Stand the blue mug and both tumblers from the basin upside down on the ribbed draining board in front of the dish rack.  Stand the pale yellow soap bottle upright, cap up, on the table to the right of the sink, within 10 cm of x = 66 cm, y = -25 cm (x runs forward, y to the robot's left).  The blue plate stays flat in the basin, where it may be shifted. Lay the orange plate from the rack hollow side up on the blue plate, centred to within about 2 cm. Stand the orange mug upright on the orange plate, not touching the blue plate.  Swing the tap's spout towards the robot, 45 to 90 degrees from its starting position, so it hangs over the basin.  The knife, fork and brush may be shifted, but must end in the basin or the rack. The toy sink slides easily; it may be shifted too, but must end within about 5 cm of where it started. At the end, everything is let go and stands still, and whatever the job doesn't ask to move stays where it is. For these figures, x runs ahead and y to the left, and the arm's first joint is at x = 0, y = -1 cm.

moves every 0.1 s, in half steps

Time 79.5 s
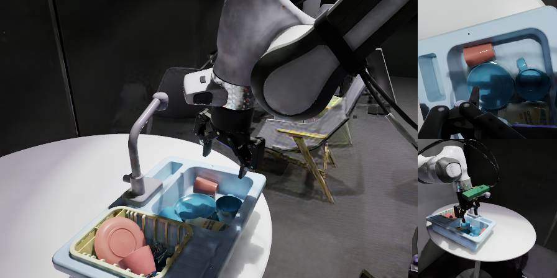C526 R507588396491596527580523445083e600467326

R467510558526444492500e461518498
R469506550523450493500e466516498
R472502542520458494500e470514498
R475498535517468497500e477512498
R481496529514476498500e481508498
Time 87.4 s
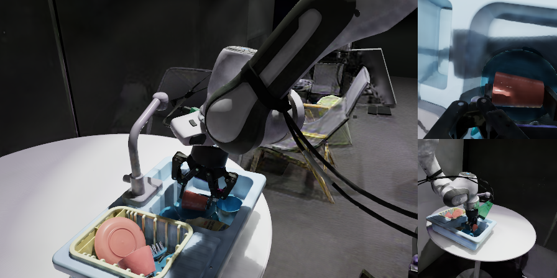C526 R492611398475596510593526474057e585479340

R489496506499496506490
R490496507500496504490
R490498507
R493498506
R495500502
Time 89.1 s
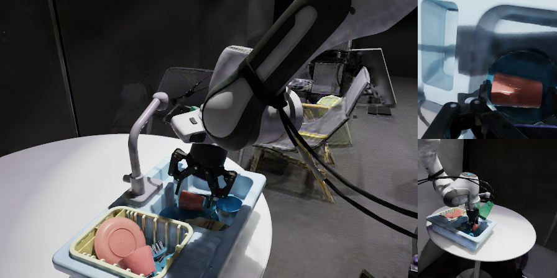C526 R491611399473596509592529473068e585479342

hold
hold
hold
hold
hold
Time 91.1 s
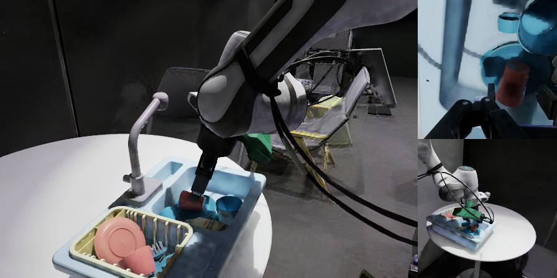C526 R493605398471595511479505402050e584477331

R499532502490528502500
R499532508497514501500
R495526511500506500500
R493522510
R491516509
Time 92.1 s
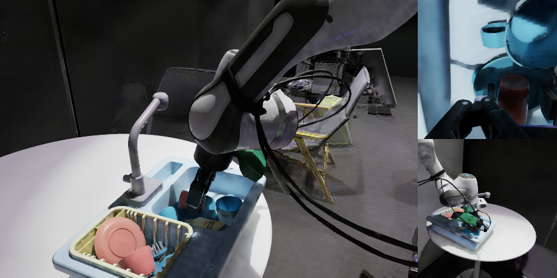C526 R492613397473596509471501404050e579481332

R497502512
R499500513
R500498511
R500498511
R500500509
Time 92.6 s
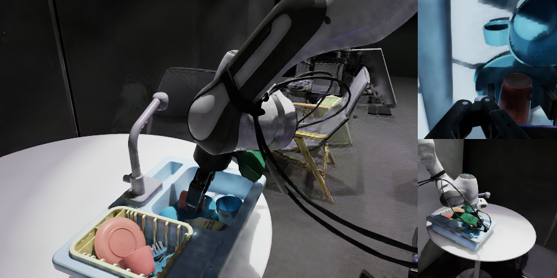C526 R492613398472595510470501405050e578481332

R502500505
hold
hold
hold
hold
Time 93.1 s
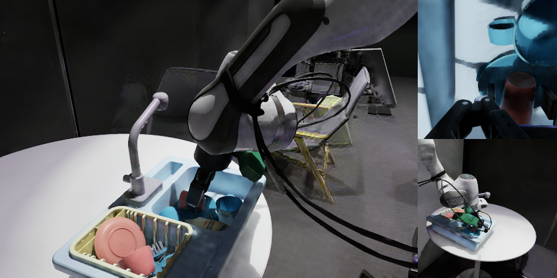C526 R492613399471595511471502404050e578482333

hold
R503500499500500500460
R503500499500500500460
R503500499500502500460
R503500499500502500461
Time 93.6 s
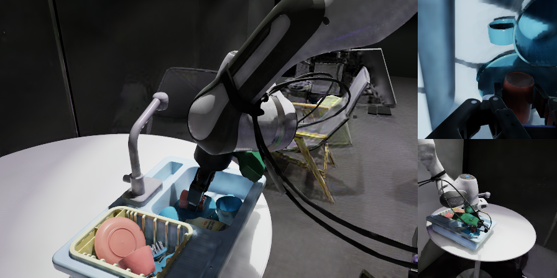C526 R492613399471595511471502404036e578482333

R503500499500502500463
R503500499500500500463
R501500498500500500463
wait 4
R502494495498502499490
R504486491496502498490
R507474484490506493490
R509462475484512491490
R510450467474518484490
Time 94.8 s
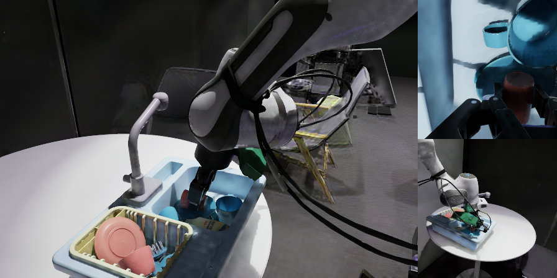C526 R493612397473596508468499405036e579481332

R508440462467522481490
R506438457462526476490
R504438456461528474490
R505442454460530471490
R503446453459532469490
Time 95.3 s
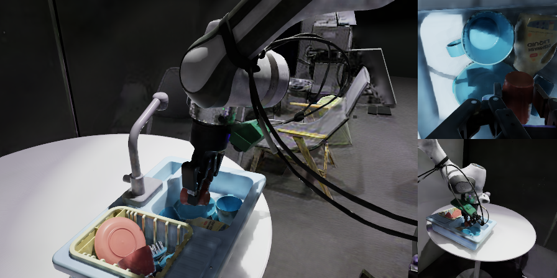C526 R494602388484598487453481414036e582478331

R503450453460532467490
R503454455462532468490
R504460458462532468490
R501464459460532467490
R499466458460534467490
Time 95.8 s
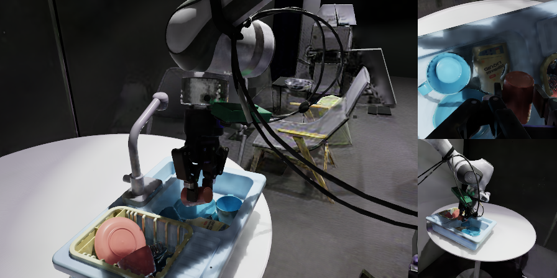C526 R495594377496593464434470431036e581479333

R495466458459534469490
R494468455459534469490
R495468454457532468490
R495470454457532468490
R494472455457532468490
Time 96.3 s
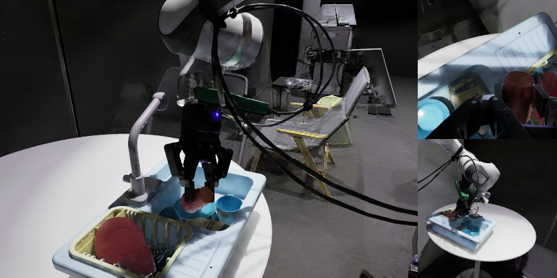C526 R496589368500581441418466454036e578483338

R494476455456532467490
R496480454456530465490
R496486456456530465490
R496492456456530465490
R496496456456530465490
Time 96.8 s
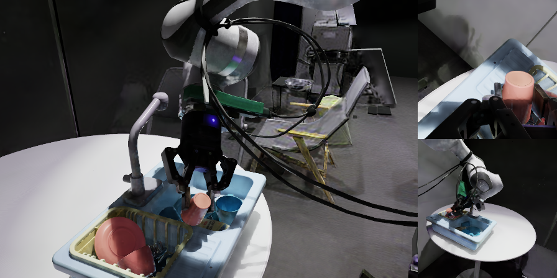C526 R495587358497562422406471480036e575488343

R497500457456530465490
R497502457456528467490
R500502456456528467490
R502504457459526469490
R505502460465522471490
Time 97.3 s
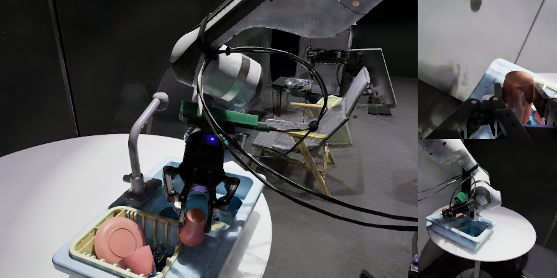C526 R494590350490542410401484503036e573493347

R504498467469518475490
R506492476478510481490
R506490481483506484490
R506490483487504485490
R505490480486504487490
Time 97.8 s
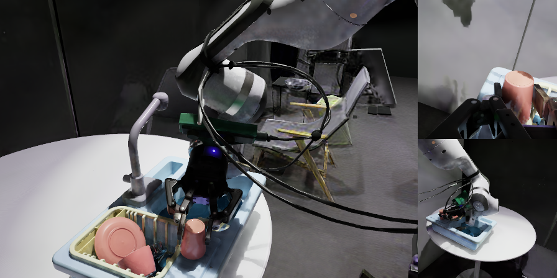C526 R494591346486534407401490511036e572495348

R505492480486504487490
R506494481488504488490
R507492485490502489490
R506492492492502490490
R504490495493500490490
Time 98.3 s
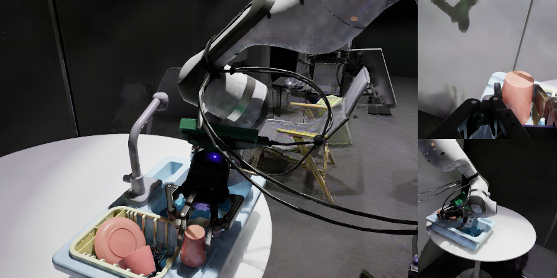C526 R494592344485531406401492514036e572495348

R503488497493500490490
R503488497493500490490
R503488497493500490490
R504490500495500491490
R502492501498500495490
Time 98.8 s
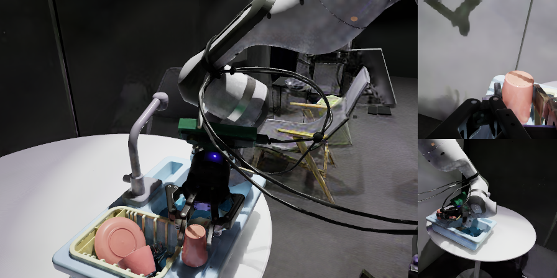C526 R495591343485530406401496514036e572495348

R501496503
R501496503
hold
hold
hold
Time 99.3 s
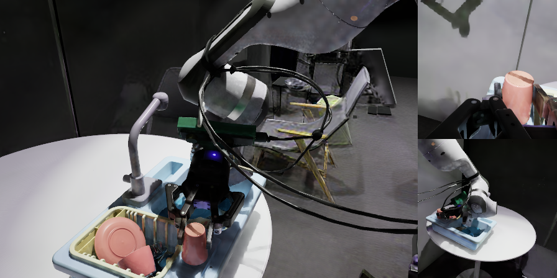C526 R494590343485530406401497515036e572495348

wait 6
R500508500
R500514500502498496490
R500514500502498496514
R500514500502498496514
R500512500501498498514
R499512502501498498509
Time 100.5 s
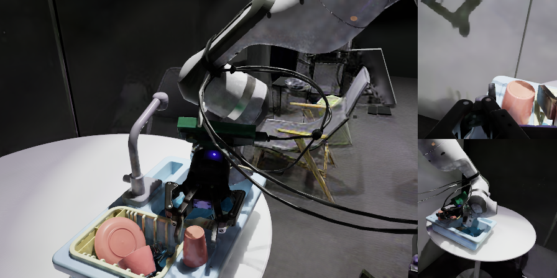C526 R495590344485530406401497515049e572495348

R499512502
R500508500
R500504500
hold
hold
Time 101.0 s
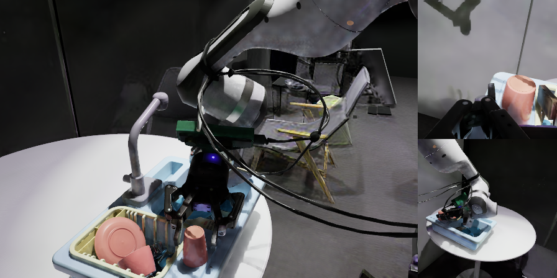C526 R494592344486530406401498514050e571496348

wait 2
R502498514505500502500
R502496529511498505500
R500496544520498509500
R499496550528496515500
R497496551537494521500
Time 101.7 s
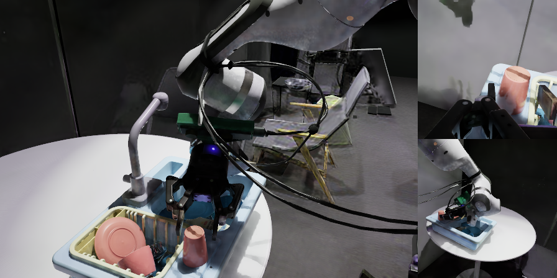C526 R495592349487535407401496512050e572496348

R493498550543492526500
R492498547549492528500
R493498545552492530500
R495500541552492530500
R500502539551490532500
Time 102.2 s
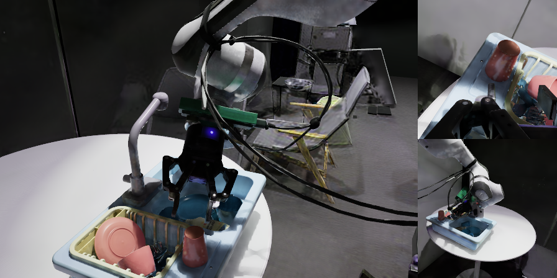C526 R492592360485560421402479502050e575489343

R502504538551490532500
R505508537553490533500
R506512536553490533500
R507512534554490531500
R508514532552488530500
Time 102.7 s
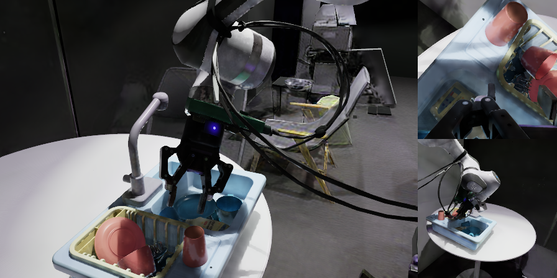C526 R489594369477579443408464487050e579482336

R508516532552488530500
R509518533552488530500
R511520534552488530500
R512520532552488530500
R508518530552488530500
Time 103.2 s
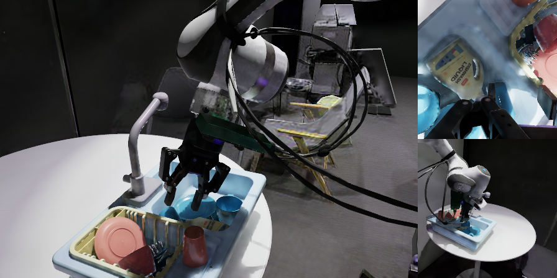C526 R486598376468588466415457470050e582478331

R507516527549490528500
R510514522543490526500
R511512518538492522500
R517506512526494516500
R517502512523494512500
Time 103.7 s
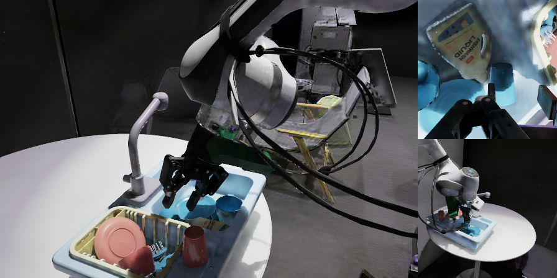C526 R484602381456589487423455454050e583477327

R516500514523494512500
R515502515527496514500
R515504515527496514500
R518506513523496512500
R521504512518496508500
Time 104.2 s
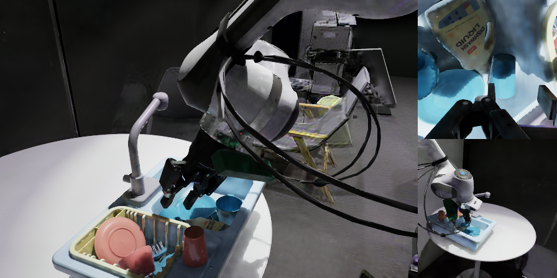C526 R482603382450586496428455448050e583477327

R524504511514498504500
R524502511510498502500
R524502511508500501500
R525502509506500501500
R525502509506500501500
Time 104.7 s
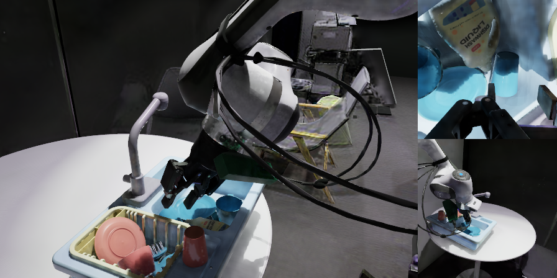C526 R483603384449586498428456446050e583477327

R522500505
R515496500
R508492497
R503492497
R501496498
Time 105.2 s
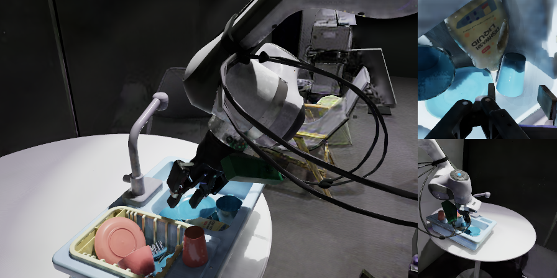C526 R485603384449586500429457445050e584476327

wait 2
R497504501
R497504501
R497504501
R497504501
R497504501
R497504501
R497504501
R488518501501506498495
R480530500500508496495
R475536502501512494500
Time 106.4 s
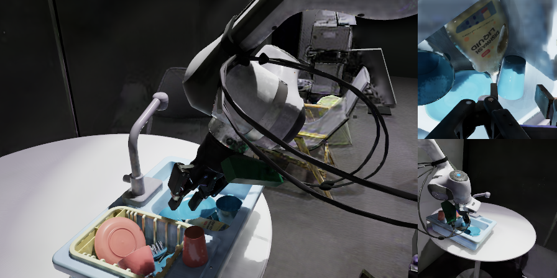C526 R485604383449586500428457446045e583476327

R472538503502510496500
R472534505503508497500
R474530504503506497500
R475524506503506499500
R480516506
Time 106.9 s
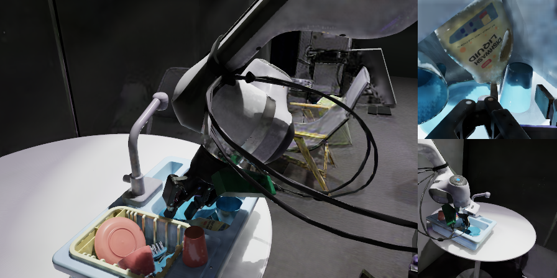C526 R483610383451587501426459447045e579480328

R480514506
R480514506
R480514506
R482512505
R486508507
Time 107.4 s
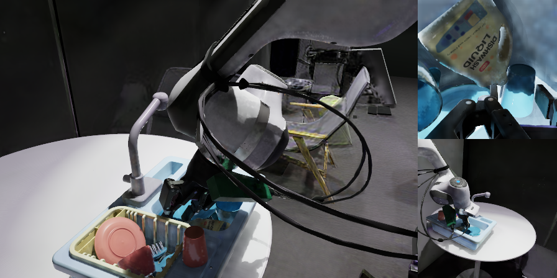C526 R481612383451587501425459448045e577482328

R488506508
R490504507
R490502507
R491502505
R494502504
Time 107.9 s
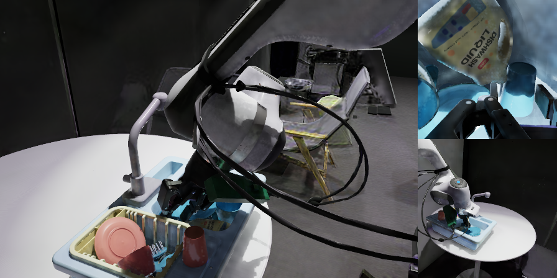C526 R480612384451587502425459448045e576482328

R496502500
hold
hold
hold
hold
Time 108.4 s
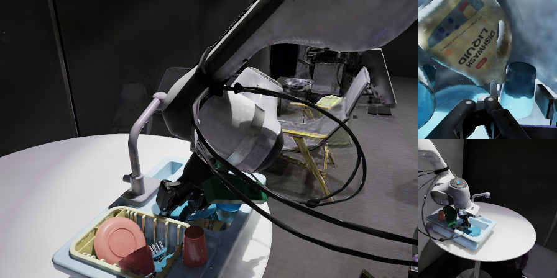C526 R480613384451587503425459448045e576483328

hold
hold
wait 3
R502498501500500500460
R502498501500500500460
R502498501500500500460
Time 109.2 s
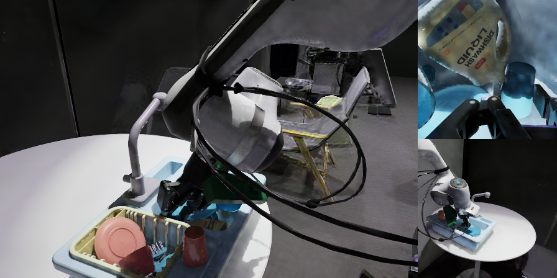C526 R480613384451587503425459448039e576483328

R503498499500500500461
R503498499498500499461
R501498498498500499461
hold
hold
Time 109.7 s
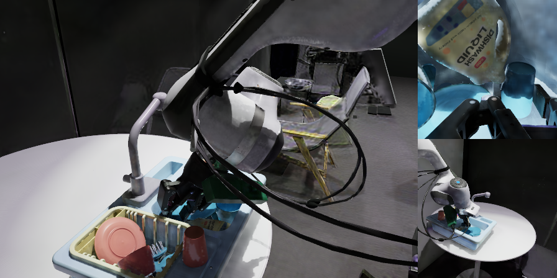C526 R480613384451587503424459449038e576483327

hold
hold
R504492500
R504484502496498498490
R508468501490498493490
R510454502483500490490
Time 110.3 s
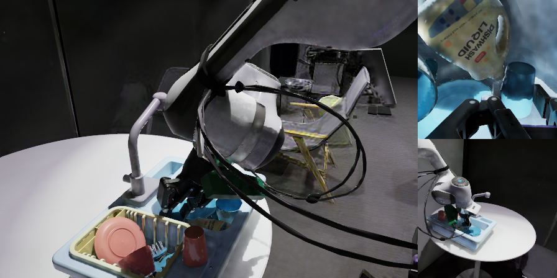C526 R480611385453588502424460449038e576482327

R517444497472502485490
R523440488464504482490
R526442481459506479490
R526446477455506478490
R522450470452508476490
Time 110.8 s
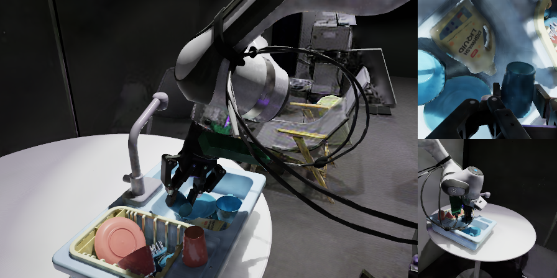C526 R484603384463592485418460459038e581479328

R521456468451508473490
R519458467451508473490
R517462468451508473490
R516468470450506475490
R513474471451506473490
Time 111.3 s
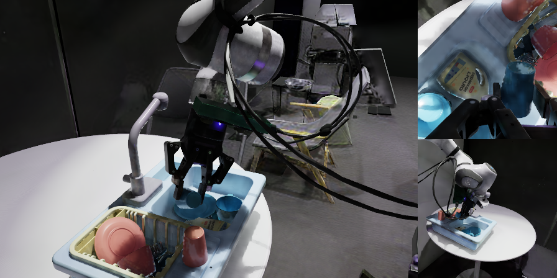C526 R490593375477586455409464478038e581479333

R511480470451506473490
R507482470451506473490
R504486467448506474490
R499486464448508474490
R494492464447510476490
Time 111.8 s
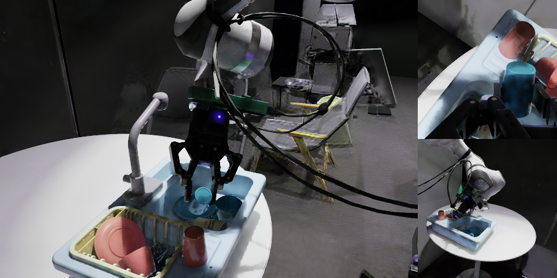C526 R496590367490572431403478491038e577485340

R492494464446510478490
R492502464446510478490
R491506465447510481490
R490510469453508483490
R490510474460508486490
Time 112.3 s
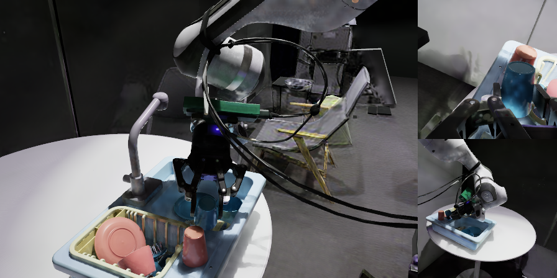C526 R499591360495551414400492501038e573494347

R488508479466506489490
R483500488476506496490
R482496492481504498490
R482494492484504502490
R483494488484504502490
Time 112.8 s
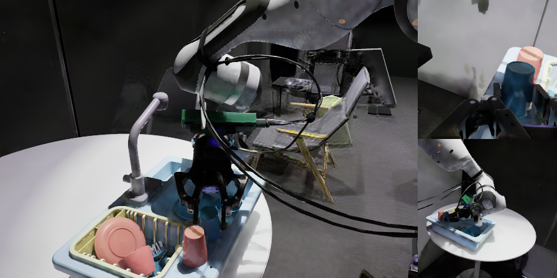C526 R500594357497542410400499503038e571499350

R483496488484506502490
R486498487484506502490
R486496492486506502490
R486494496488504503490
R486490498489504504490
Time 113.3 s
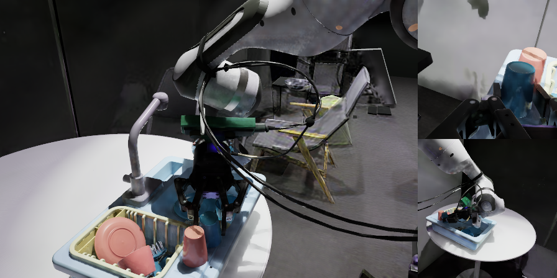C526 R500595355497539408400500503038e570500350

R485490500491504505490
R485490500491504505490
R485490500491504505490
R486490502492504503490
R489494504495504502490
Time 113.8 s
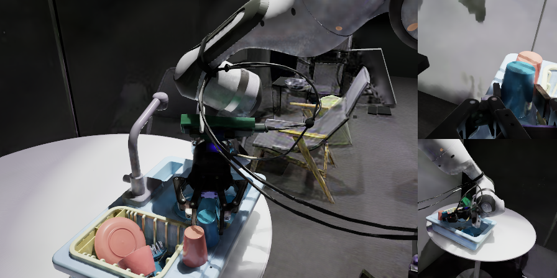C526 R499594354495536407400499505038e570500351

R494498504
R496500500
hold
hold
hold
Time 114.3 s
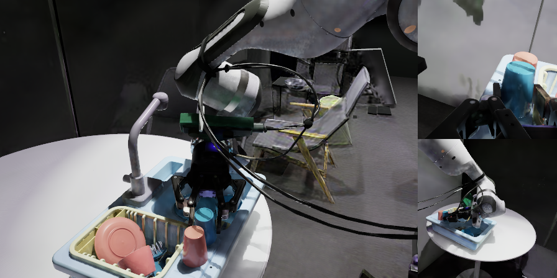C526 R498594355494535407400498506038e570501352

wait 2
R501506503
R501512503501500498490
R501512503501500498515
R500510504501500498515
R500506504501500498515
